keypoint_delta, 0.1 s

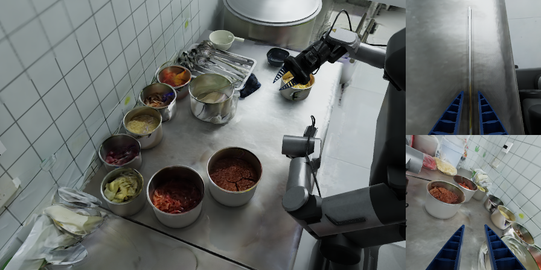R 280 841 954, -76 25 -59, -63 -48 61, 31. L 387 1098 799, 25 84 48, 89 0 -46, 21. Camera 1109, 0 76 64, 100 0 0

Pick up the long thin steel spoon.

R500500500497498503503502497 L499503500496500501504500497
